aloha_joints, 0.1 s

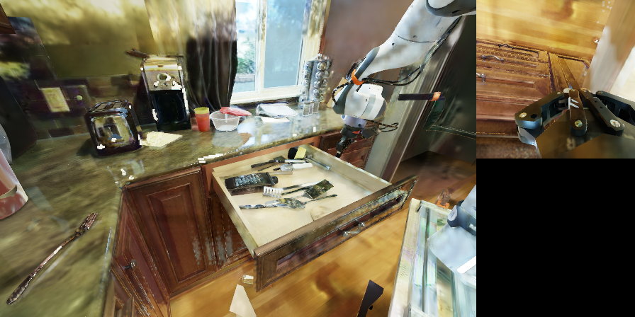R joints -26 22 -14 -131 34 154 -61, 413 -343 -107, 14 8 -99, 14 99 10, 0. Camera 205 602 336, 62 -62 -48, -72 -70 -3
[-0.452, 0.392, -0.244, -2.279, 0.597, 2.686, -1.070, 0.00]

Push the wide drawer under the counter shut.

[-0.353, 0.133, -0.346, -2.414, 0.333, 2.538, -0.925, 0.00]
